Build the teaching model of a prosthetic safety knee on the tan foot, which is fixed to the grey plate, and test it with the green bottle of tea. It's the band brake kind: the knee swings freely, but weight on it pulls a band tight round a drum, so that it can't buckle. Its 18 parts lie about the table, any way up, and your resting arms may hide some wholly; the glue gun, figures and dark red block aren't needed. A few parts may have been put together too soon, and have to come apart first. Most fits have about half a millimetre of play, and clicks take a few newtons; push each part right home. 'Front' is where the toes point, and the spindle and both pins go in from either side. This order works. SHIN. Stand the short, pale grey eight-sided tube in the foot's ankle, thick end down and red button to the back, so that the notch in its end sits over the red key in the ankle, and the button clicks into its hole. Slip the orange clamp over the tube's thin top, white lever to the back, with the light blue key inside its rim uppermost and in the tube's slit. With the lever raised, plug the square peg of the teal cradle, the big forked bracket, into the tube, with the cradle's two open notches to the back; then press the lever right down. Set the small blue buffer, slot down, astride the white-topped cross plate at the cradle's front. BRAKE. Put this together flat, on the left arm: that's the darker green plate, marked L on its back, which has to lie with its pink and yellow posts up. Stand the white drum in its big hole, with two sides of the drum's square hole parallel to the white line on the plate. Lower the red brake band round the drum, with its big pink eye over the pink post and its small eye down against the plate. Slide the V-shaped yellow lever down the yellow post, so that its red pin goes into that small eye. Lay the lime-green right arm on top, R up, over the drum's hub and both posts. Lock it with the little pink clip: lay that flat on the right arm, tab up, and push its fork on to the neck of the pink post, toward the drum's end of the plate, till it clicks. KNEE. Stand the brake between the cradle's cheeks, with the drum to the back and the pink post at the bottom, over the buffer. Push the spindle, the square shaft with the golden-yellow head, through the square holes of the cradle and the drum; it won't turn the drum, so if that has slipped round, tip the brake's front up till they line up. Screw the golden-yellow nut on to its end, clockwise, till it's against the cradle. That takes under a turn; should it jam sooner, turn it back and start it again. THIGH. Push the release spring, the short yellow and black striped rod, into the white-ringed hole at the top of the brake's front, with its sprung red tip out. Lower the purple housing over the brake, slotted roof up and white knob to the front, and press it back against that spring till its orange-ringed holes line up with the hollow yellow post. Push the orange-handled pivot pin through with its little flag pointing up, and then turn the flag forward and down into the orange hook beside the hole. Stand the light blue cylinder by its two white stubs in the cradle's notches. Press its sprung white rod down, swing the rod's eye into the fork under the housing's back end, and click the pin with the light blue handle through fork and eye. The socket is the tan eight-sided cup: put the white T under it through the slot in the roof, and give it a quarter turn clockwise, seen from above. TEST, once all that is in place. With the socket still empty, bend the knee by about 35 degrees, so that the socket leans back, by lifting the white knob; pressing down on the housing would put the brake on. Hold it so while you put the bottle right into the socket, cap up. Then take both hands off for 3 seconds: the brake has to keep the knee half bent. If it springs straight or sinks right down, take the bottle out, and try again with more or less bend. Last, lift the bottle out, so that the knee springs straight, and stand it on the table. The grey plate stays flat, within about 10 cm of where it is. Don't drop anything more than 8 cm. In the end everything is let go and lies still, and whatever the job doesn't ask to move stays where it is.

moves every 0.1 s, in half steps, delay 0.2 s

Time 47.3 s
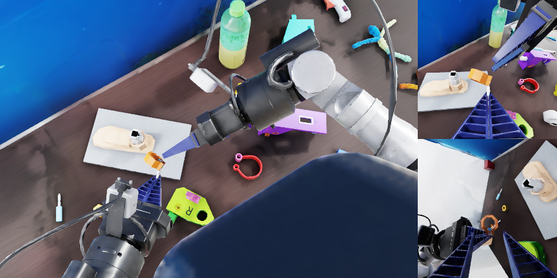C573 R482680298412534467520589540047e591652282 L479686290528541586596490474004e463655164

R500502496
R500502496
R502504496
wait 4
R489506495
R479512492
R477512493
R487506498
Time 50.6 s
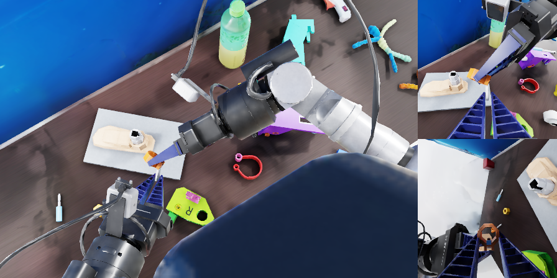C573 R474684295412534467520590539031e585654281 L479686290528541587596490474010e463655164

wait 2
R502498501502510505490 L500500500498496499500
R503498504506522510490 L500500500497490496500
R503498504507528512490 L501500498496488494500
R503494504507530514490 L503500499496486494500
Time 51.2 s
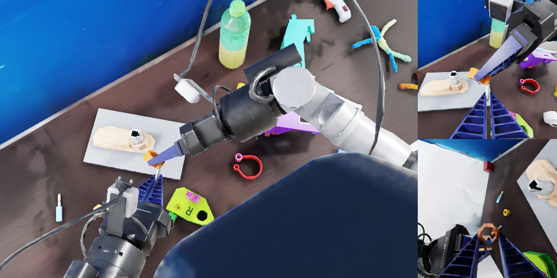C573 R474684295411533469520590539031e586654279 L479686290527542587596490475008e464655164

R505494504507530514490 L501500498498486495500
R505496504505528513490 L504500497496488494500e525500494
R505496504505528513490 L503500499496488494500e519498498
R504496506507530512490 L504498500498488495500
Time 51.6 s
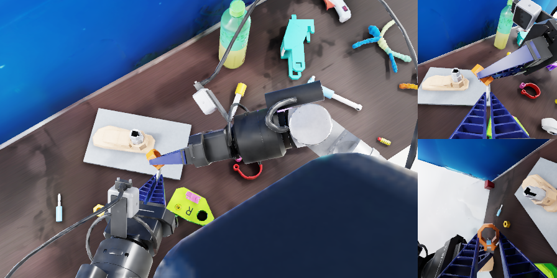C573 R475683296403525493520590539031e592657262 L479686290520542588598485485008e473656164

R505498504506530512490 L505500498496488494500
R504498502505528513490e508492437 L504500500496488494500
R506498501505528513490e509490444 L503500499496486494500e514498498
R505502498506528512490 L504502497496486494500e507496495
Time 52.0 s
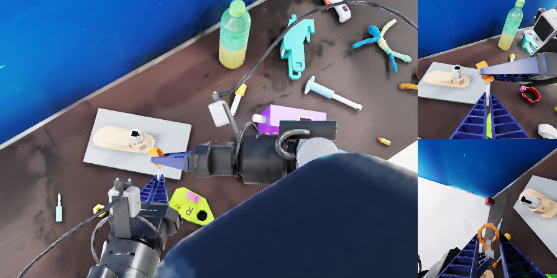C573 R476682298402516514520590540031e592657246 L479686290515543589598481493008e479656163

R505500498503528512490 L505500498498490495500
R504500500503528512490e469488430 L504500500498488495500
R504502500501518507490e486492464 L502500501497492496500
R502506496 Le494500499
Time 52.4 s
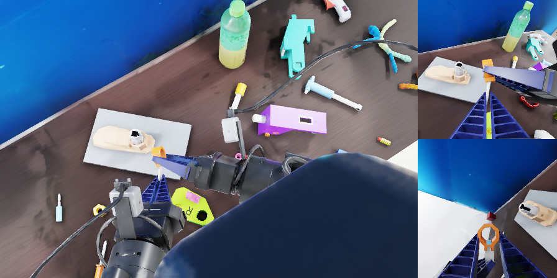C573 R477682298405506532520590540031e590656233 L480686290509545589597477501008e482656163

Le484500497
hold
hold
hold
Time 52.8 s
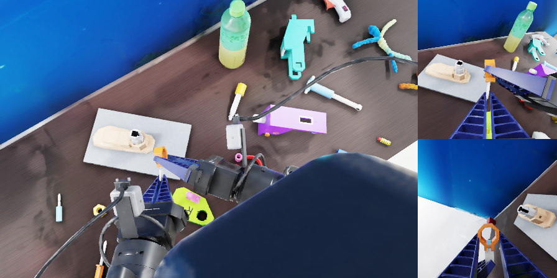C573 R477682298408503539520590539031e588655229 L480686290507546589597475505008e484656163

R497498505 L498492486
R496496513 L498486472
R496494518502498496490e531506550 L499484466
R495494520505496494490e541506566 L499484466e473480463
R486494515511488487490 L499492479500500500540e469488476
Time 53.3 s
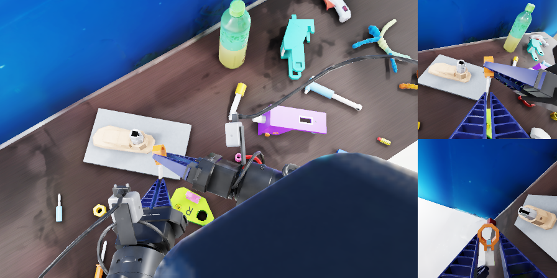C573 R477681300408504539520590538031e590655232 L480684287507545589597476505008e483654160

R480494515514484480490 L499498493502500501540
R479488512516482481490 L498500499500500500529
R481488507514486485490 L499504497498500499509
R483496512514486480490e465516490 L499504497
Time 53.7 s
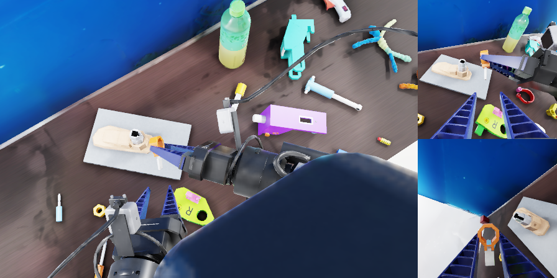C573 R475682303407511535527586543031e599655250 L480682284507544589597476505040e480652156

R482498523517484475490
R480494528519482474490 Le480500499
R479492525519482474490 Le480500499
R478494523517482473490
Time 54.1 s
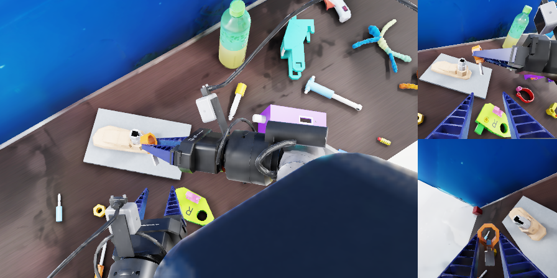C573 R471682305406525523534575557031e594657256 L480683283507545589597475505049e479652156

R478492523517482473490
R477492525519480474490
R479494525519480474490
R480498524519480474490
